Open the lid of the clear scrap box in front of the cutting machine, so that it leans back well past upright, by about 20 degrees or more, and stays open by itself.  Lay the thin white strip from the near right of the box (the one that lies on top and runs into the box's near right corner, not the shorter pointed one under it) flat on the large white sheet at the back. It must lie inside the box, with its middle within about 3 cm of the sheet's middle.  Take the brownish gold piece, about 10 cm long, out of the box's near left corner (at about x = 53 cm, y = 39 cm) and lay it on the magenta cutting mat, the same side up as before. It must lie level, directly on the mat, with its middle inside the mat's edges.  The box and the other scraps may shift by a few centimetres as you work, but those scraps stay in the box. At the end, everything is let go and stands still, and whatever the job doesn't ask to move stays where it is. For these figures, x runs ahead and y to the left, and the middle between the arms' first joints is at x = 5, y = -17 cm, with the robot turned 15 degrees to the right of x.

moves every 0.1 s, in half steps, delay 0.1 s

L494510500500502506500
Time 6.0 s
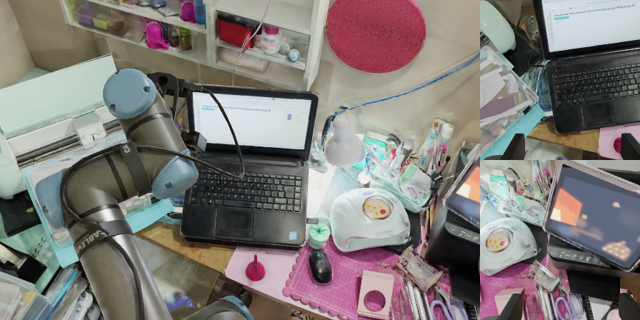C551 R635692372511588546597501475087 L470691412511588546597500477087

L490520501503504510500
L474546503503512524492
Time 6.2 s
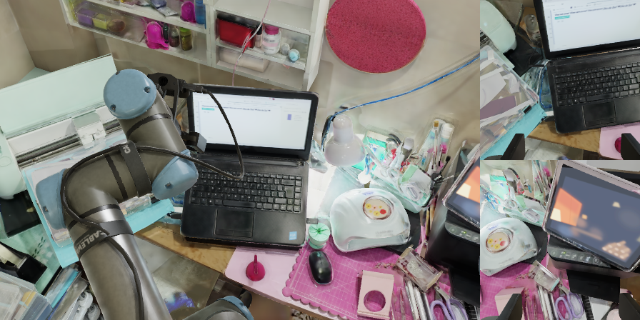C551 R635692372511588546597501475087 L470692412510588546597501477087

L464562504506516534492
L444594505507524550483
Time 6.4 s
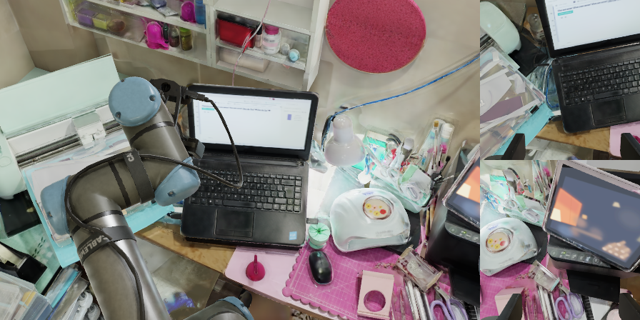C551 R635692372511588546597501475087 L467696412504588547596509473083

L436612506511528559491
L426630506512532569482
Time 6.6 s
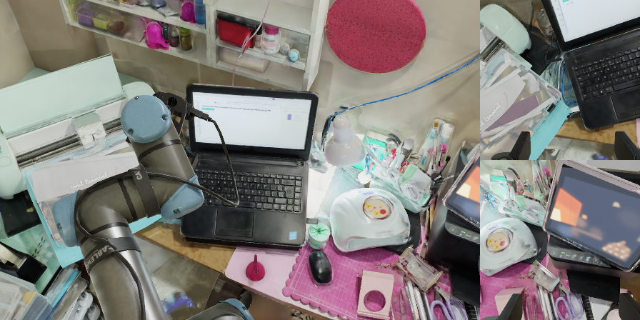C551 R635692372511588546597501475087 L462705413494587549591525467074

L426632508512532571490
L422634508510532572481
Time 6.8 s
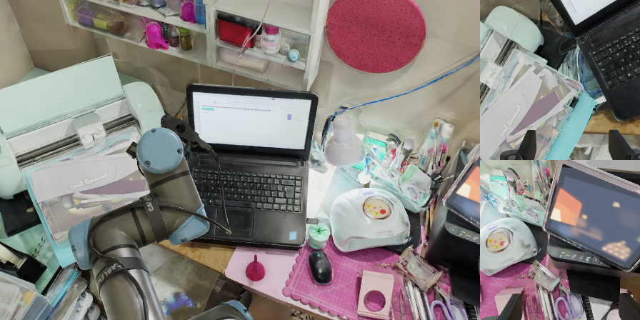C551 R635692372511588546597501475087 L455717414480582554579546459065

L422636508510534572490
L430628510510530564481
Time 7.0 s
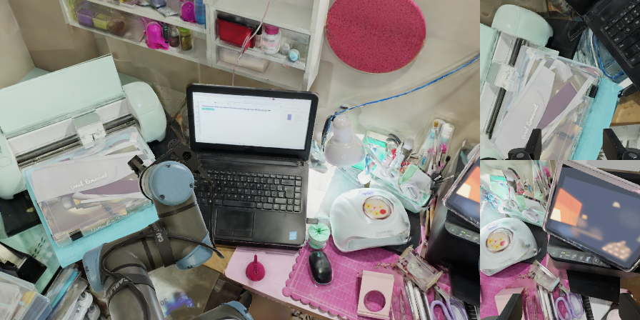C551 R635692372511588546597501475087 L450726414471576558567559455060

L454588505506520542491
L462578508504514532492
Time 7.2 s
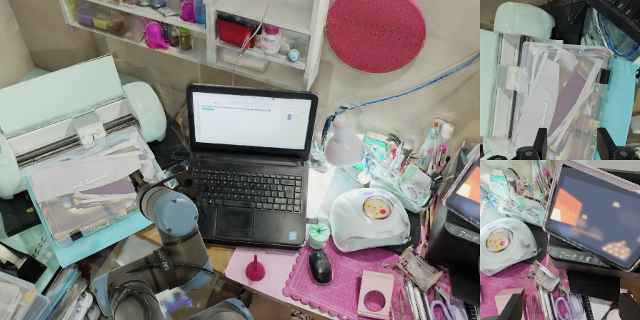C551 R635692372511588546597501475087 L442740415460566564545575451045

L472556506503512524500
L473586514501510520500
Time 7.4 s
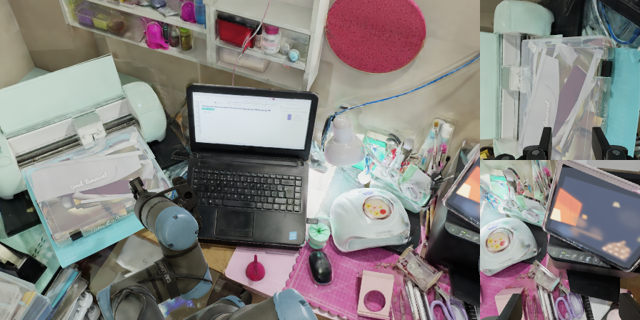C551 R635692372511588546597501475087 L440743416458562566538578451041

L477592521503506510500
L481590523
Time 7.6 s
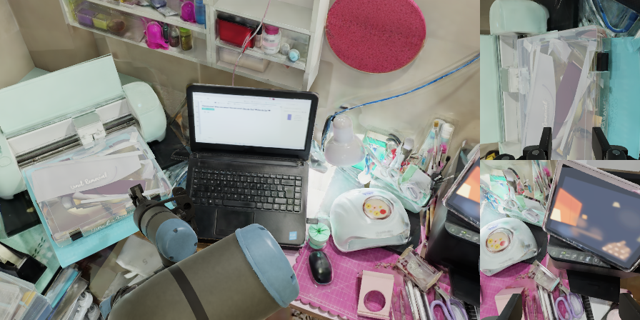C551 R635692372511588546597501475087 L437752417456558569529582450041

L487562515
L494522506
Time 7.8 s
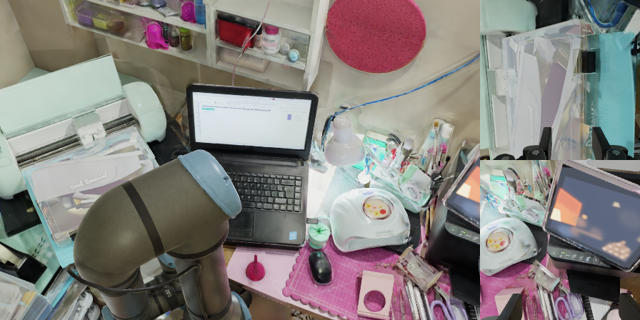C551 R635692372511588546597501475087 L435761419456557569529582450041

L498510504
hold
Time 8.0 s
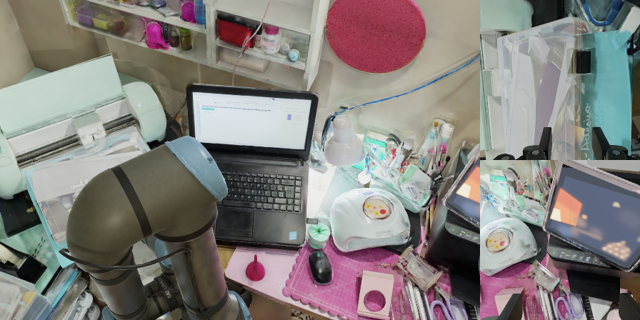C551 R635692372511588546597501475087 L435763419456558569529582450041

hold
hold
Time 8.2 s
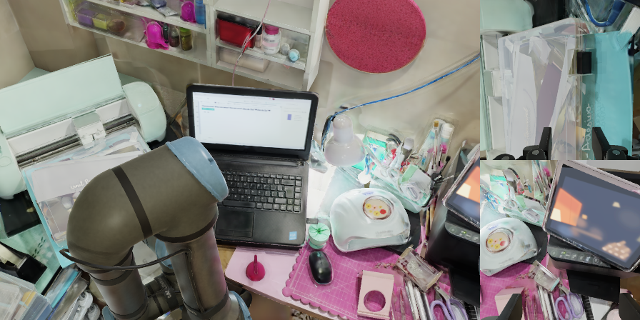C551 R635692372511588546597501475087 L435763420456557569528582450041

hold
L494508508
L491518517
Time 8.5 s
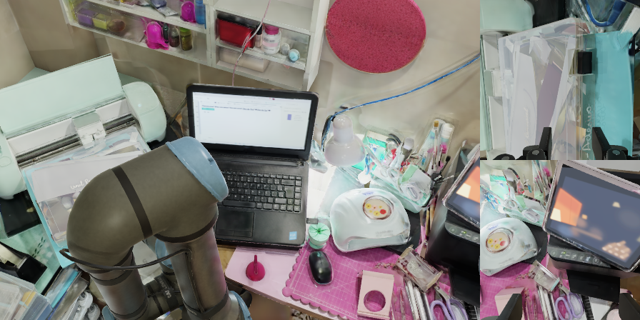C551 R635692372511588546597501475087 L435763420456557569529582450041

L484528529
L480534535
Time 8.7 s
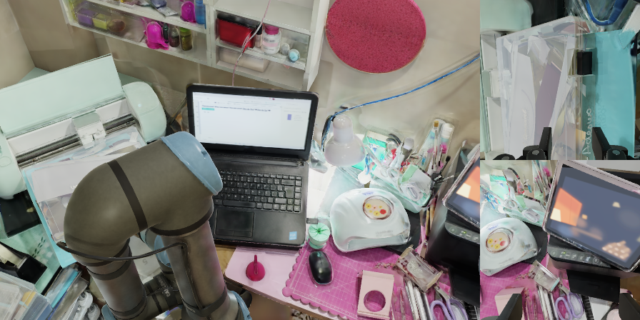C551 R635692372511588546597501475087 L434765422456557569529582450041

L478538539
L478538539
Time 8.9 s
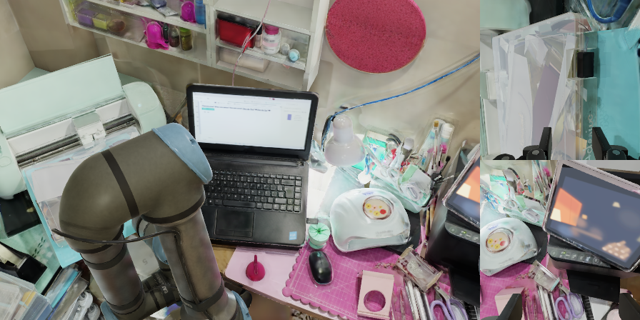C551 R635692372511588546597501475087 L432768425456557569529582450041

L482526533
L483514527
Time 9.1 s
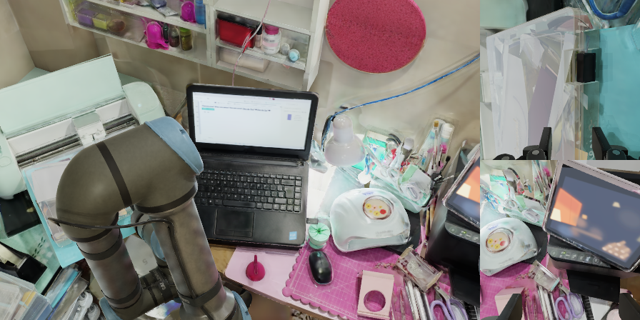C551 R635692372511588546597501475087 L430771428456557569529582450041

L489498519
L493490512
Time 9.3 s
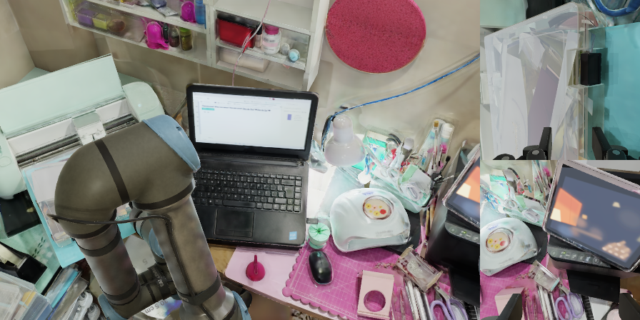C551 R635692372511588546597501475087 L428772431456557569529582450041

L498478504
L500470502
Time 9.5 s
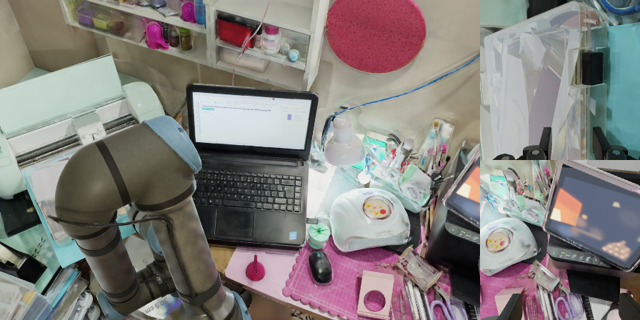C551 R635692372511588546597501475087 L428771432456558569529582450041

L502460500
L502454498
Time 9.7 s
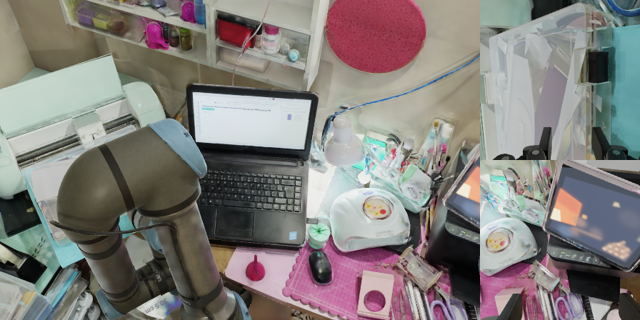C551 R635692372511588546597501475087 L428769432456558569529582450041

L502440500
L500432502
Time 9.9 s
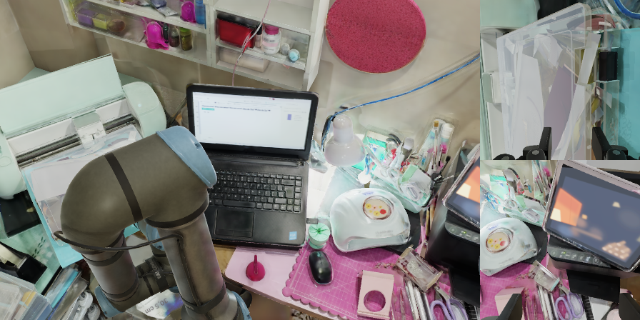C551 R635692372511588546597501475087 L428765431456558569529582450041

L498418508
L495412512
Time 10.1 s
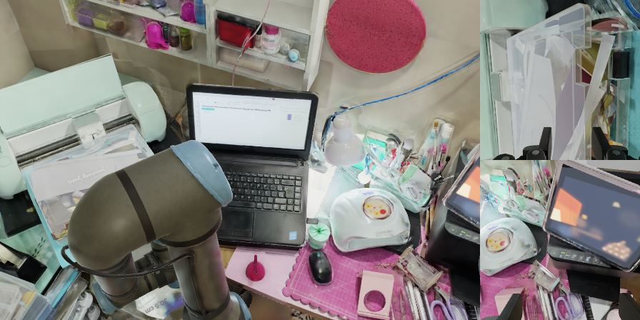C551 R635692372511588546597501475087 L428758432456558569529582450041

L489404521
L485400527
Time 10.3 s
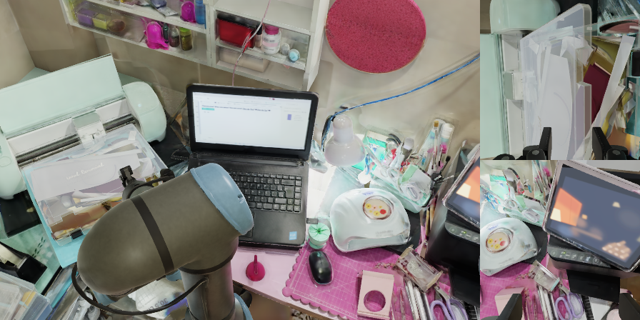C551 R635692372511588546597501475087 L428751433456558569529582450041

L476398543498498500500
L471398554496498498500
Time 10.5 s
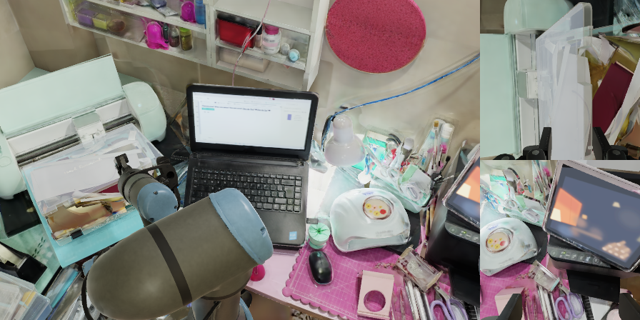C551 R635692372511588546597501475087 L426742436456558569529582450041

L460404570490500495500
L454408577483500489500
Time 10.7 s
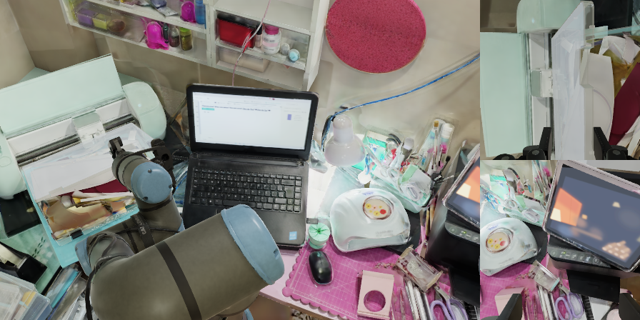C551 R635692372511588546597501475087 L424735439456559568529581449041

L449416587477500485500
L447422589475498483500
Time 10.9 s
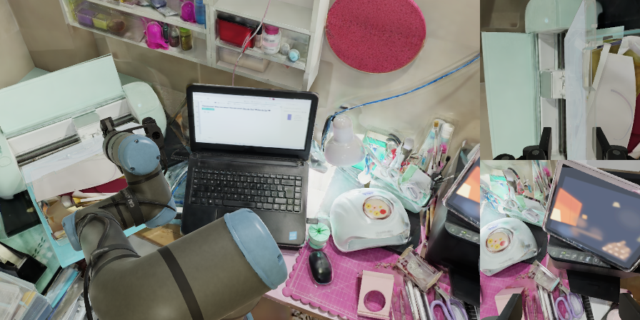C551 R635692372511588546597501475087 L419725448459565564533576444041

L443436593471500484500
L441444595471500482500
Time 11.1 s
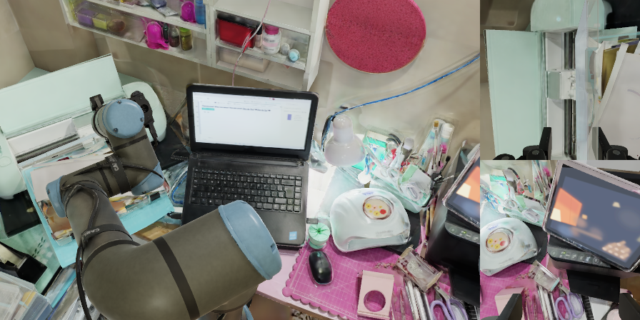C551 R635692372511588546597501475087 L414718456462572558537569438041

L438456602469500482500
L438466604471498482500
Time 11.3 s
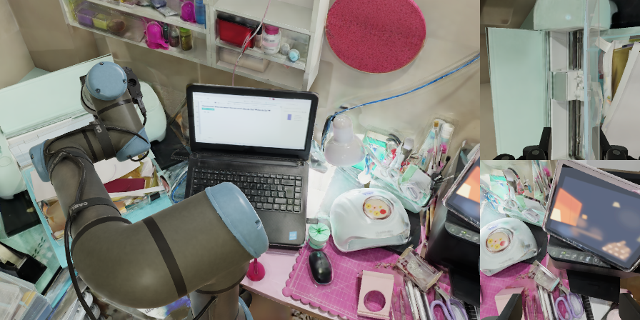C551 R635692372511588546597501475087 L409713465466579551540561432041

L436480604469498482500
L438490602469498480500
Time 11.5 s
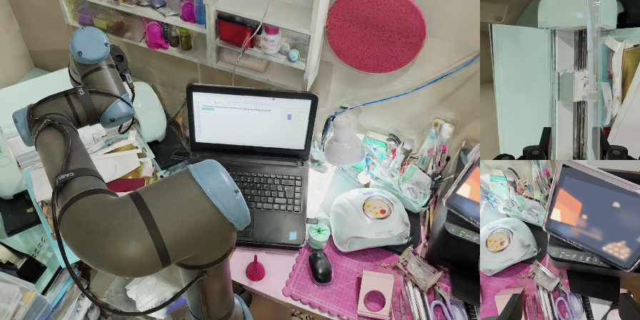C551 R635692372511588546597501475087 L403710475471586543544552427041

L439498598471500482500
L441504595475500483500
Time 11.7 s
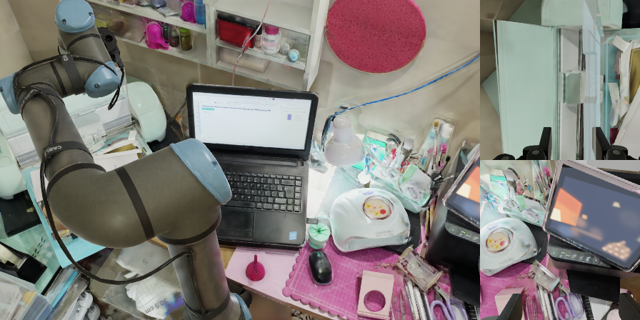C551 R635692372511588546597501475087 L397709484476591534547541422041

L445514589479500487500
L447518585481500489500
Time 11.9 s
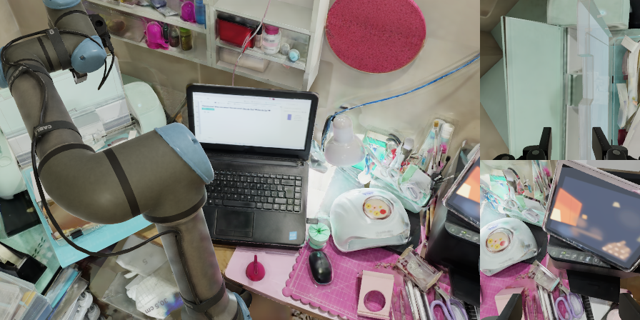C551 R635692372511588546597501475087 L393709490480594528549535420041

L450528577483500491500
L454530571488500493500
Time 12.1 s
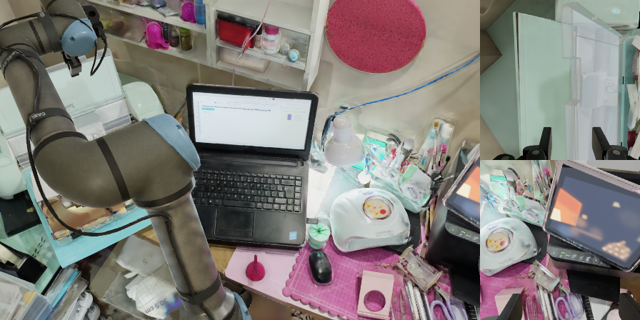C551 R635692372511588546597501475087 L387711500484596521550527418041

L457536562492500494500
L461534558
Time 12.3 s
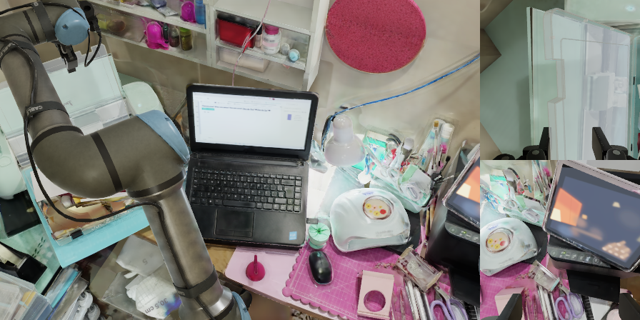C551 R635692372511588546597501475087 L383714506486597518551522417041

L469532550
L472530544
